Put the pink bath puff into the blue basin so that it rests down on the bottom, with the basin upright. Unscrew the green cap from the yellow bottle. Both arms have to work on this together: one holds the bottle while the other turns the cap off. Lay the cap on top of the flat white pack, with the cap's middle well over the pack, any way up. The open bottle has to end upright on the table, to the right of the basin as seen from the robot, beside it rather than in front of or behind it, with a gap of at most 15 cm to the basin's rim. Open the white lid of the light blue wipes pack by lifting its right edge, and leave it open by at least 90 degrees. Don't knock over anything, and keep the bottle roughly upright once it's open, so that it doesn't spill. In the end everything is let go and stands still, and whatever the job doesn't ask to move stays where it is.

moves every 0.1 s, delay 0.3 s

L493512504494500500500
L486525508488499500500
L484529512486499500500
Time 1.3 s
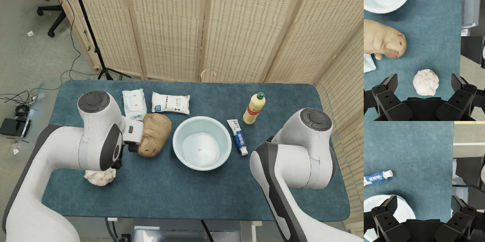C562 R572707316499600499493499400085e563620198 L450703328500600503491502400085e438620211

L485526514487500501500
L486523510487500501500
L485523509487499501500
L484526512487499500500
L484525511486500500500
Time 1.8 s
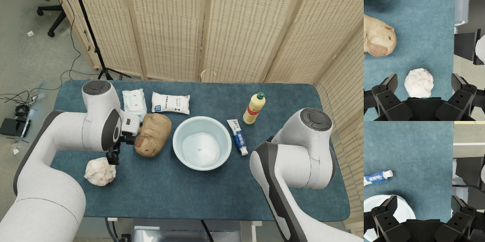C562 R572707316499600499493499400085e563620198 L443716331498598480492480402085e439614231

L485523510487500500500
L484525512487499501500
L485525511487499501500
L485523510487499500500
L485526512487500500500
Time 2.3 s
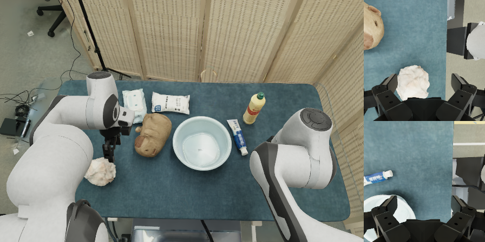C562 R572707316499600499493499400085e563620198 L435729337498591458494458409085e440615258

L485524511486500500500
L486523511487500501500
L484526511487499500500
L485523510488499500500
L486522510488499500500
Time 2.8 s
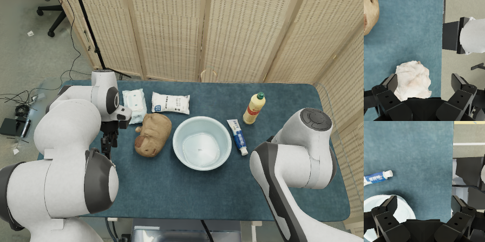C562 R572707316499600499493499400085e563620198 L428743341497578438496438422085e439623283

L491514508493500500500
L494509506494500500500
L493507505494500500500
L492512505493500500500
L493513505495500500500
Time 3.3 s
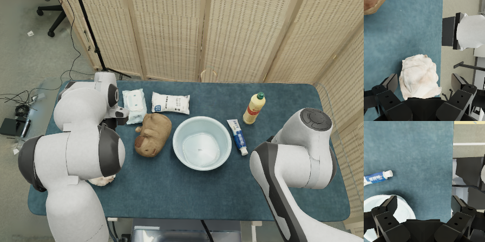C562 R572707316499600499493499400085e563620198 L423752345497567426497426433085e438636301

L496506503496500501500
L495503503497500500500
L496506503497500500500
L496508503496500500500
L496506503496500500500
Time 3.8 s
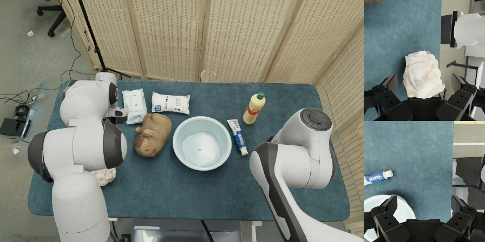C562 R572707316499600499493499400085e563620198 L420756347497560420498420440085e437643307

L497503503
L498501501
hold
hold
hold
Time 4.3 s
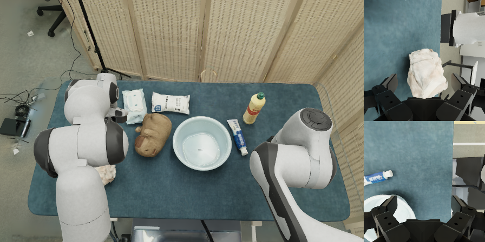C562 R572707316499600499493499400085e563620198 L419759348497557418498418443085e437647310

hold
L500508487500501500500
L502516476500502500500
L503519472
L502515478
L500510485
L499509486
L500506492
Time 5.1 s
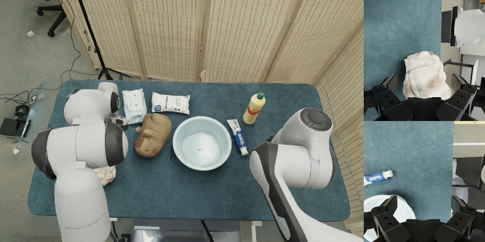C562 R572707316499600499493499400085e563620198 L419765339496557418497418444085e437645308

L500504494
L500504494
L499506492
L499506493
L499504495
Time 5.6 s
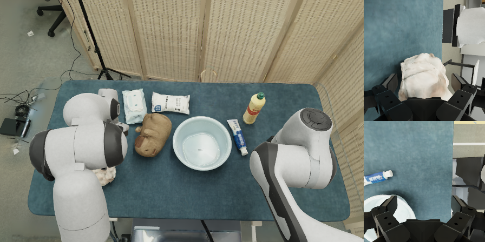C562 R572707316499600499493499400085e563620198 L419768334496557418497418443085e437644307

L500504494
L500504494
L500503496
hold
hold
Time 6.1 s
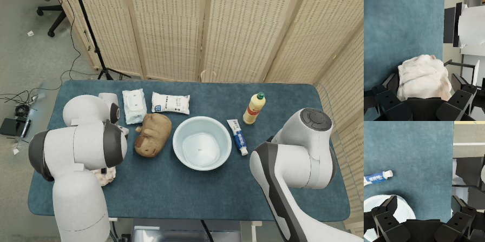C562 R572707316499600499493499400085e563620198 L419771330496557418496418443085e437643307

hold
hold
L500500500500501501460
L500500500500501500460
L501500500500500500460
L501500500500500500460
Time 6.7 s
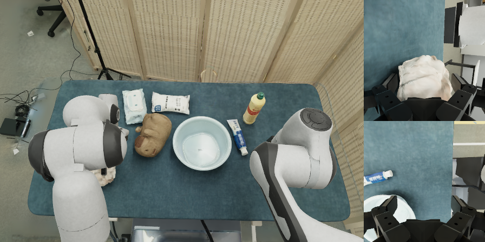C562 R572707316499600499493499400085e563620198 L419771330495557418497418443081e437643307

L500500500500500500460
L500500500500500500460
hold
R502503507502502503500 L503486501
R504506514503504506500 L507471502501501500490
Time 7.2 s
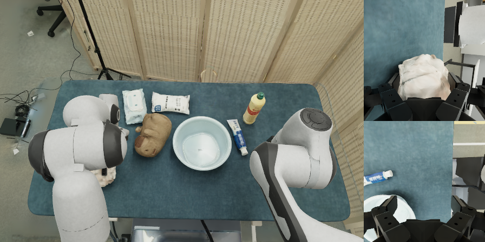C562 R572707316499600499493499400085e563620199 L419771330495557418497418443073e437641306

R507510518503505508500 L510460503
R504507512502503505500 L507472501
R503505512502503505500 L512482501501502499490
R503505514503504506500 L519483504502504499490
R506509518504505507500 L527473507503505499490
R504507513502503505500 L519477504502503500490
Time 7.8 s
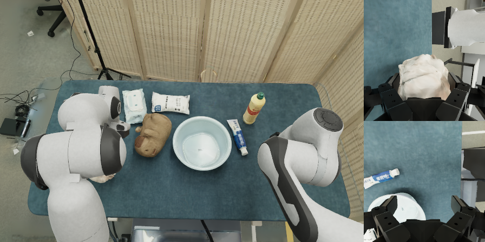C562 R574710322490599505486503401085e565618204 L422758331494558419495419442073e439635299

R502505512502503505500 L516483503501502500490
R503505515503504506500 L518483503502502499490
R506509518504504507500 L527473507503504499490
R503507512502502505500 L520477505502503500490
R502505513503503506500 L518484504501502499490
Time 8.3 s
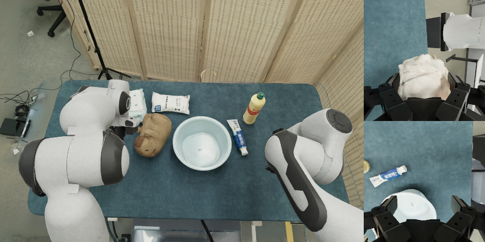C562 R577713329480597512477507403085e567616209 L433748334490562422490422439073e442630294

R503505515503504507500 L522487506502503499490
R506509518504504507500 L530479508503504499490
R503507513502503505500 L523481505502503500490
R501504514503503505500 L520487504501502499490
R503505514503504506500 L523491507502503499490
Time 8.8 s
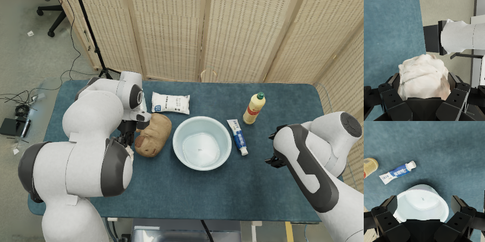C562 R580717336471594519470510405085e570615216 L446738337485566427484425436073e446627289

R506509518504505507500 L535487510503505499490
R504508513502503505500 L527488506502503500490
R503505514502503505500 L522493505501502499490
R504505515503504506500 L524497508502503499490
R505508518504504508500 L536495511503505499490
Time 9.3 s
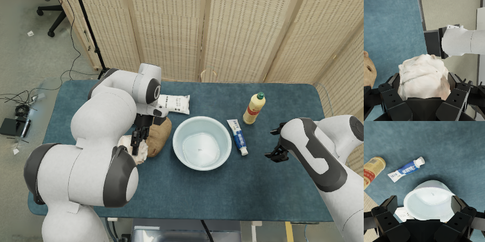C562 R581720343463589526463511408085e572614224 L460731340481570431479428434073e450625286

R503508513503503505500 L529496507502503500490
R503505514503503505500 L523499506501502499490
R504505515503504506500 L524502508501502499490
R506509518504504508500 L536503511502504499490
R504507513502503505500 L529501507502503500490
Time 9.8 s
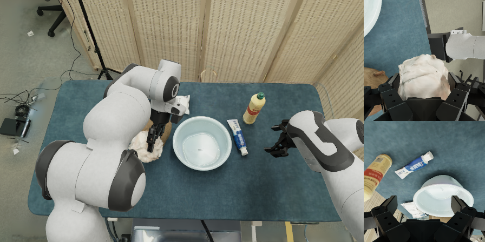C562 R583723350457584533455512411085e574613233 L472730343479573435474431432073e454626287

R502505514503503505500 L523503507502502500490
R503505515503504506500 L524505509502502499490
R506509518504504507500 L536508510503504499490
R504507513502503505500 L528507506502503500490
R503504513503503505500 L522508507502503500490
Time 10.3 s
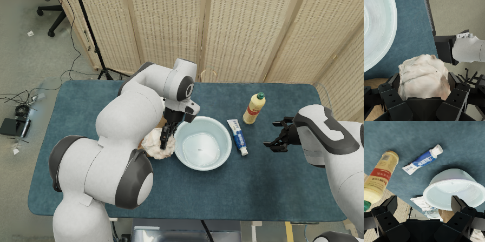C562 R586725357451576542447512416085e574614241 L487732347476576439469435431073e458629290

R504505515503504506500 L522510510502503499490
R506509518504504507500 L533515511503505499490
R504508514503503505500 L525511506502503500490
R504505513503503505500 L521511507502503500490
R505505514503504506500 L521513509502503499490
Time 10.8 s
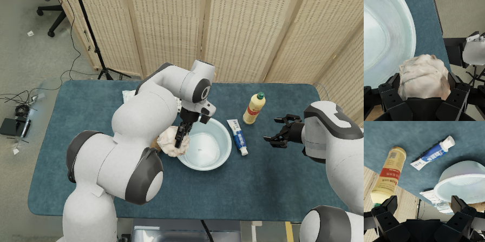C562 R588729364446569549441510420085e574615251 L503738350474579445463439430073e463634294

R506508518504504507500 L530520509503504499490
R504507513503503505500 L523516505502503501490
R504505513503503505500 L518514507502503500490
R505504515503504506500 L519516509502503499490
R507509518504505507500 L527524509503504499490
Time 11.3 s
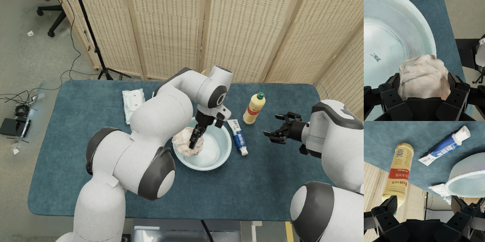C562 R591733371443560556435509425085e574619261 L516746352471582450458442430073e470641298

R504508513502503505500 L520519505502503501490
R503505512503503505500 L509520504
R504503514503504506500 L500522504
R505507514503504506500 L500529503
R504508511502502504500 L503525501
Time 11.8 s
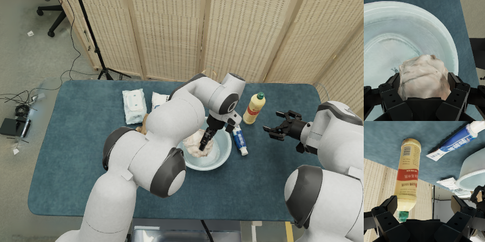C562 R593735377442552563429506430085e574622270 L525754355470584454455445430073e476649302

R502503509502502503500 L503513502
R503503509502502503500 L501505502
R503505509502502504500 L499504502
R503505510502502504500 L499504501
R503504508502502503500 L500503501
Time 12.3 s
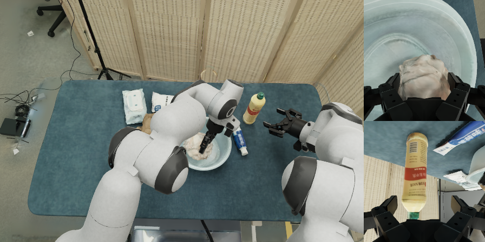C562 R595737383442545568425503434085e576626276 L526765355470583454455445430073e477653304

R502503507502502502500 L500502501
R502503507502502503500 L500503501
R502504507501502503500 L499503501
R502503505 L499502501
R501501503
